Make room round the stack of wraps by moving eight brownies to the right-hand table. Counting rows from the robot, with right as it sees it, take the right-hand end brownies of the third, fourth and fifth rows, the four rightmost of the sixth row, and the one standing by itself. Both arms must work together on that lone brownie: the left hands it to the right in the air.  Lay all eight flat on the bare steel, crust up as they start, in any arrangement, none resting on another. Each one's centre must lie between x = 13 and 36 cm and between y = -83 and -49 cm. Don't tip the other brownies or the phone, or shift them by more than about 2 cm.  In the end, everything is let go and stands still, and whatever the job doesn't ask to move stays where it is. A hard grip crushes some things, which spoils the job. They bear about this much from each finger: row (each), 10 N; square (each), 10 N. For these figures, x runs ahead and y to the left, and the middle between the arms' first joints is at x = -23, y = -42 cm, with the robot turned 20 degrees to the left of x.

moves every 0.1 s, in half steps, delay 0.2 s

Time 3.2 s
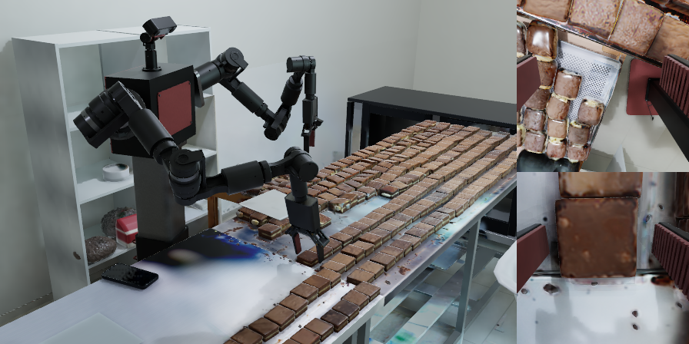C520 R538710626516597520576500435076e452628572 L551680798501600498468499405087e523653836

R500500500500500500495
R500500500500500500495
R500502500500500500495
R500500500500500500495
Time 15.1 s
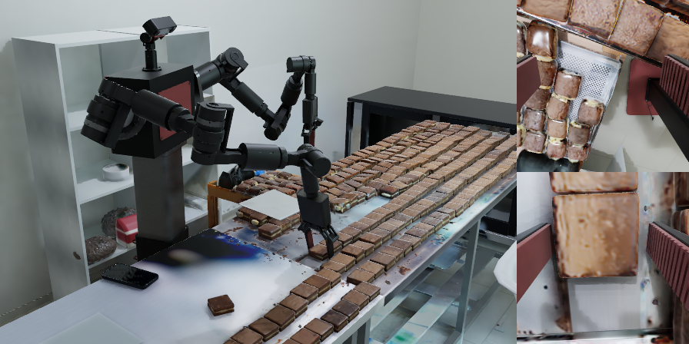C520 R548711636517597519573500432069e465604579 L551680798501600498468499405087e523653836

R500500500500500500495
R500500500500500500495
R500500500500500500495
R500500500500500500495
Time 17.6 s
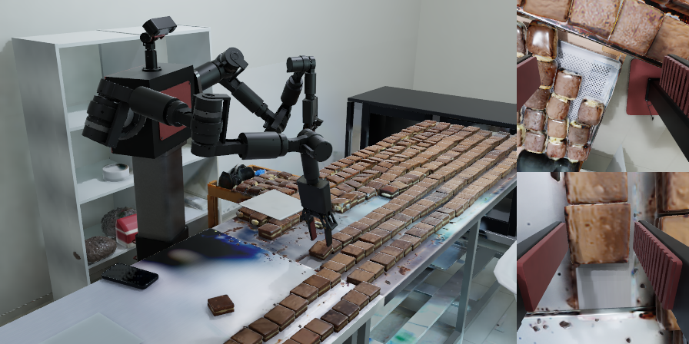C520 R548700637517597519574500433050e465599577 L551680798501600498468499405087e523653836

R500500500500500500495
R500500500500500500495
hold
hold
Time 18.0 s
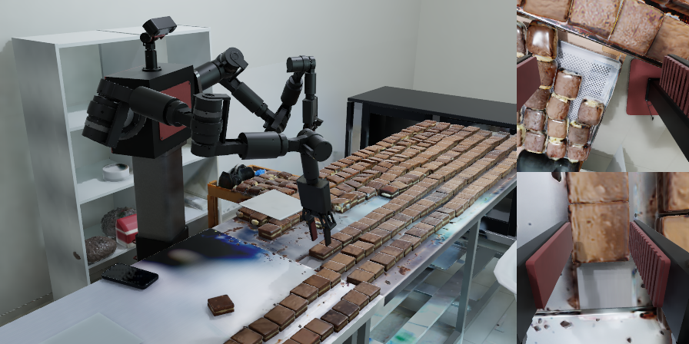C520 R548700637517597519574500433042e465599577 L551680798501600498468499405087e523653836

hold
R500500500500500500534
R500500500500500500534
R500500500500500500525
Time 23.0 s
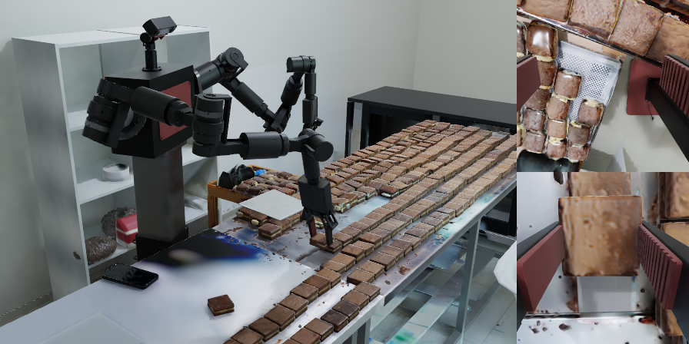C520 R548700638517597519576500435051e465599579 L551680798501600498468499405087e523653836

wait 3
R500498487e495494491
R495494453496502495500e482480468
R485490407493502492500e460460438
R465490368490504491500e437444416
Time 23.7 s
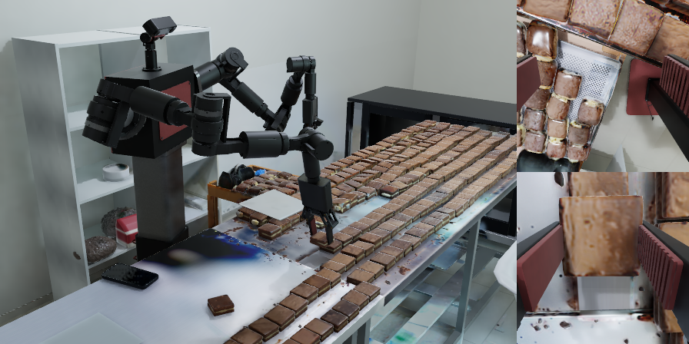C520 R547699635518597519575499434051e462596574 L551680798501600498468499405087e523653836

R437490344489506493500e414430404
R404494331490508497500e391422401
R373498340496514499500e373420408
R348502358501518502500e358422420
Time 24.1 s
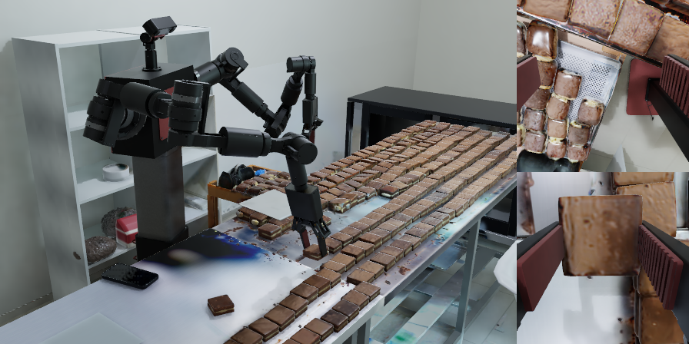C520 R538697609523597512573491432051e450586560 L551680798501600498468499405087e523653836

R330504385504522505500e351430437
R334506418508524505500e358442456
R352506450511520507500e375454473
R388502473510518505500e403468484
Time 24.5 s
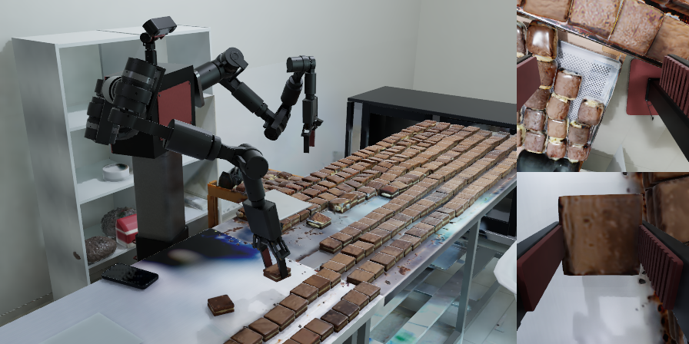C520 R503698582522597511562494422051e421570545 L551680798501600498468499405087e523653836

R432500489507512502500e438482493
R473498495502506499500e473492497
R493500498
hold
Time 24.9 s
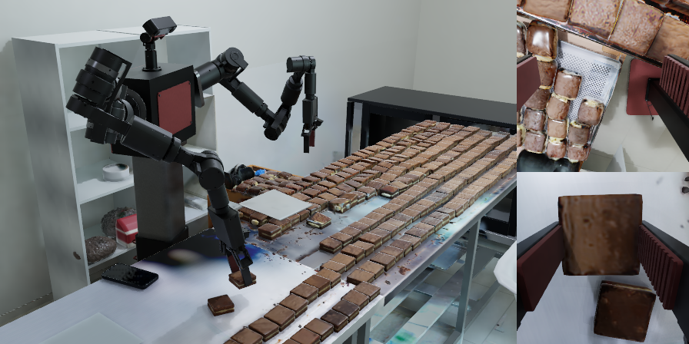C520 R486699578521597514554500416051e405565542 L551680798501600498468499405087e523653836

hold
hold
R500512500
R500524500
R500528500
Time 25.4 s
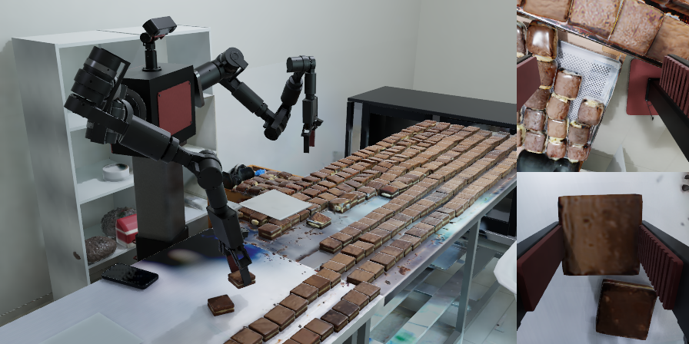C520 R487699578522596514555499416051e405565542 L551680798501600498468499405087e523653836

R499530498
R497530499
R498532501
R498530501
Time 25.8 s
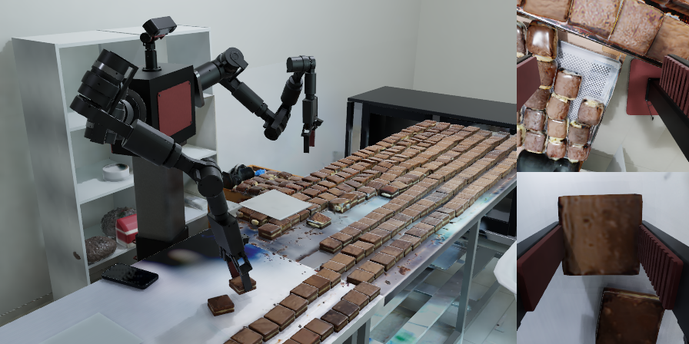C520 R487704578522596514555499416051e408566542 L551680798501600498468499405087e523653836

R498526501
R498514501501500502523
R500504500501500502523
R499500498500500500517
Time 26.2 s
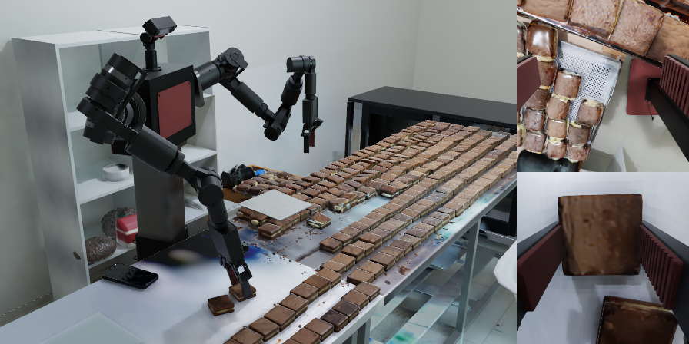C520 R487709578522597514555499416054e411568542 L551680798501600498468499405087e523653836

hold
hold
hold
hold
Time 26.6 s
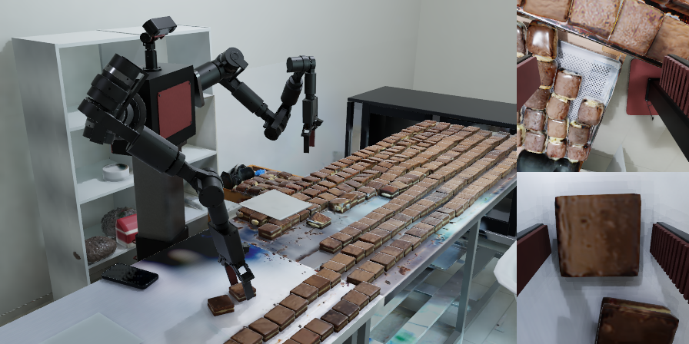C520 R487710578522597514555500416074e411568542 L551680798501600498468499405087e523653836

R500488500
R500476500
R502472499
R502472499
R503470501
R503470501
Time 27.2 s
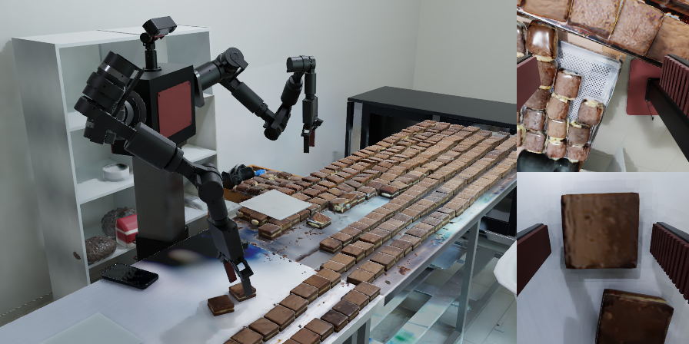C520 R487706578521597514555500416074e409567542 L551680798501600498468499405087e523653836

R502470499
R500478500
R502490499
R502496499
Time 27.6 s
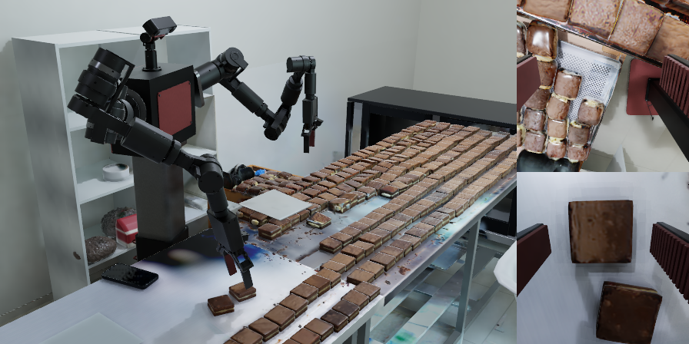C520 R487700578521597514555500416074e406565542 L551680798501600498468499405087e523653836

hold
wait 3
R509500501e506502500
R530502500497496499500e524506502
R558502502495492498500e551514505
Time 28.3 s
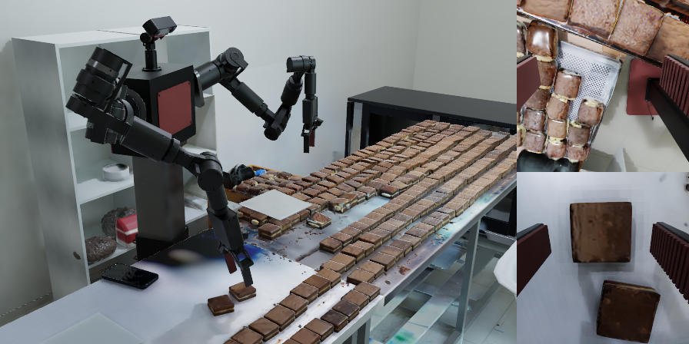C520 R487699578522597514555500416074e406565542 L551680798501600498468499405087e523653836

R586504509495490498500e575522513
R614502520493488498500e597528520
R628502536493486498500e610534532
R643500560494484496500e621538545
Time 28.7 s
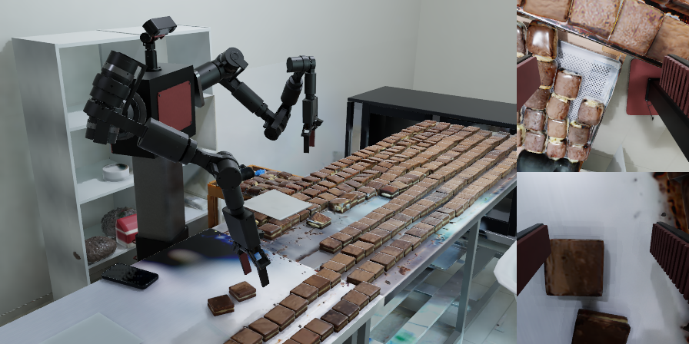C520 R500700578522597512559496419074e417569544 L551680798501600498468499405087e523653836

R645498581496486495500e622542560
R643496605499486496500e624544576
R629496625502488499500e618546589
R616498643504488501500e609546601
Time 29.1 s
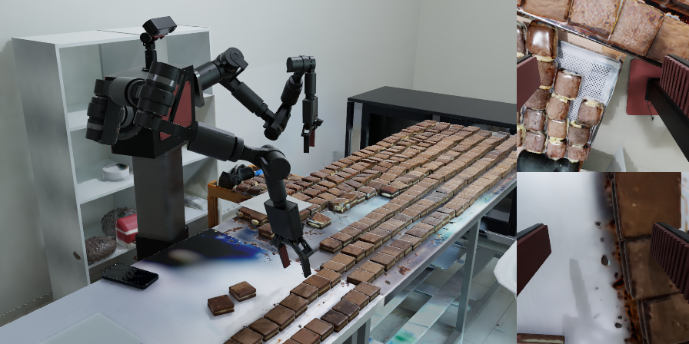C520 R529699590523597510566492426074e441576554 L551680798501600498468499405087e523653836

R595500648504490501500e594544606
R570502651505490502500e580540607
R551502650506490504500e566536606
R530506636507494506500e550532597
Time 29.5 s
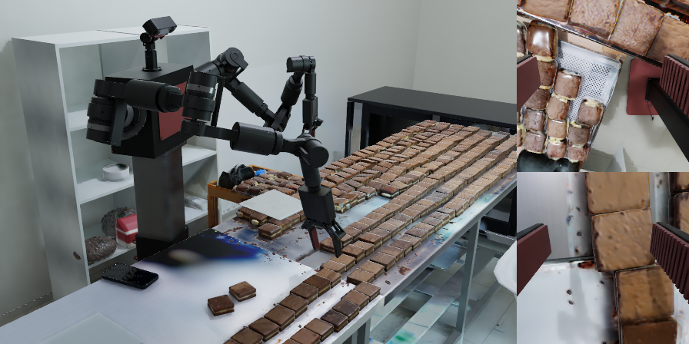C520 R552699618522597514572494431074e462585574 L551680798501600498468499405087e523653836

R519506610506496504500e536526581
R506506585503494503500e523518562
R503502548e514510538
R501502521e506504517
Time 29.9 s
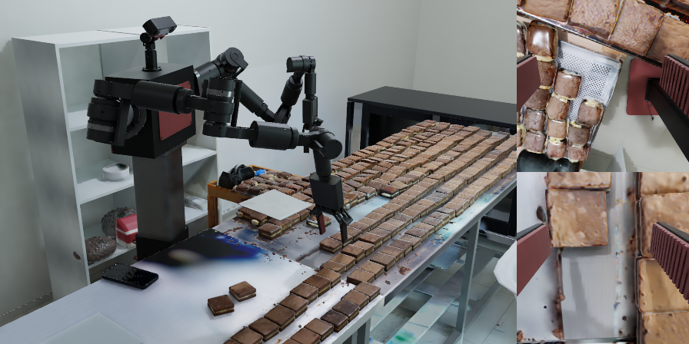C520 R558700645518597519576499434074e472591592 L551680798501600498468499405087e523653836

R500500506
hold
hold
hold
